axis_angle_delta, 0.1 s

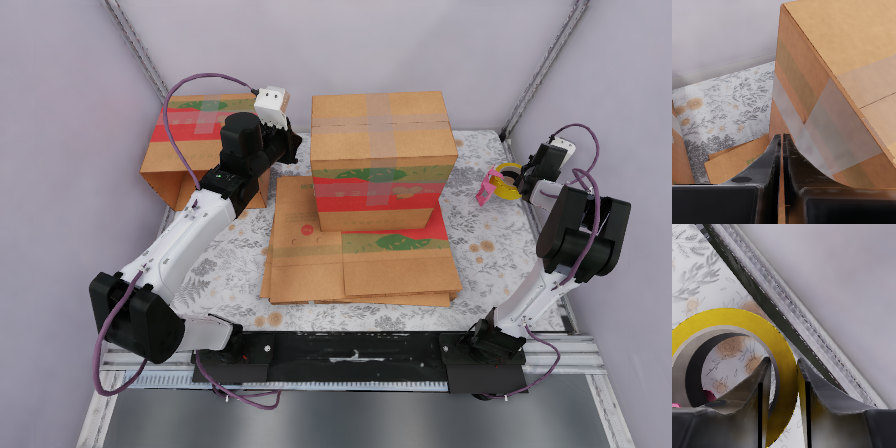R 458 -523 87, 66 -50 -56, -60 -80 0, 21. L 416 133 321, 88 -43 -22, -41 -91 10, 0. Camera -113 29 855, 49 2 -87, 0 -100 -2

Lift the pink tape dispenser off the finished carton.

right position: -0.7 0.4 -2.3; rotation: 0.63 0.77 -0.13 0.9; gripper: 0.0
left position: 0.0 0.0 0.0; rotation: 0.09 0.22 0.97 0.1
